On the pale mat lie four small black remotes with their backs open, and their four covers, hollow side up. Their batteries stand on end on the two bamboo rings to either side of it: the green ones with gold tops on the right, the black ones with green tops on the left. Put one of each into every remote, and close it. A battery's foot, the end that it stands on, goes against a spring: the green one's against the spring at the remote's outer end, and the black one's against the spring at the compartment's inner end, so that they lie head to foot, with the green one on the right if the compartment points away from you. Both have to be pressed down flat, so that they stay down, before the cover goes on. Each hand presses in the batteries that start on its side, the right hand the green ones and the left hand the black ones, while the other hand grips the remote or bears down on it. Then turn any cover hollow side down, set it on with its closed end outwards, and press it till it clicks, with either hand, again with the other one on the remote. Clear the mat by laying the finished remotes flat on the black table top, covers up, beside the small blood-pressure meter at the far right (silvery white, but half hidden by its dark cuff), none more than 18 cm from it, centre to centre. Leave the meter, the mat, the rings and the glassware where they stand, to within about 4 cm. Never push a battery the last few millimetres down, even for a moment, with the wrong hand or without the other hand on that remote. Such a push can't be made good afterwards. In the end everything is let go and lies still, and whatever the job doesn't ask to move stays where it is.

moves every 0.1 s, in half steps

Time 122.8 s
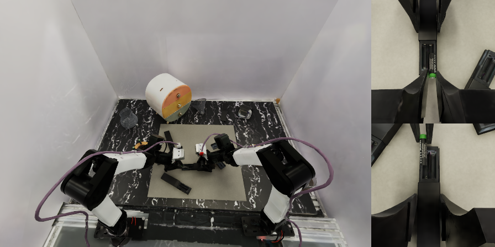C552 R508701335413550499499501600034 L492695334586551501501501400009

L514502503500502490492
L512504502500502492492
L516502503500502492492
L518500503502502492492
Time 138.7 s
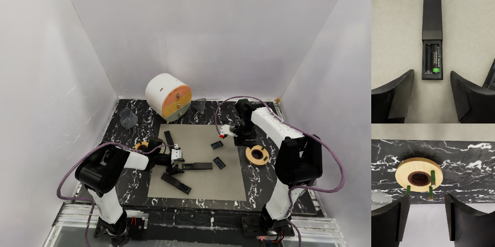C552 R574678356506600504501496600055 L494700336591540502501501400056

R560540504490496469500
R542548502490496478500
R532552502491496482500
R525550497491496486500
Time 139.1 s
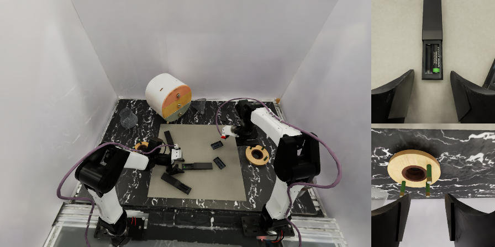C552 R578681358512599505501495600055 L494700336591540502501501400056

R524554493488496487500
R524552493488496487500
R522552492488496487500
R524552493488496487500
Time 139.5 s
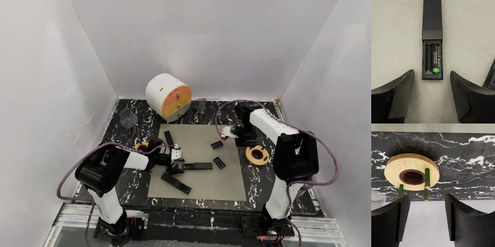C552 R578683359513599505501495600055 L494700336591540502501501400056

R522552492488496489500
R522548490488496489500
R522544490488496489500
R523542488488496489500
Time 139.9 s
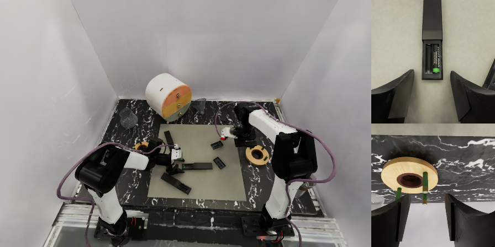C552 R578685360513599505500495600055 L494700336591540502501501400056

R523540486488496489500
R522538484488498489500
R522538482486498489500
R522536482486498489500
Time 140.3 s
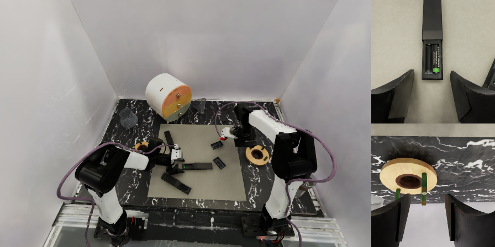C552 R578686360513599505500495600055 L494700336591540502501501400056

R522536482486498489500
R520530483488498489500
R514518491493498493500
R509502498
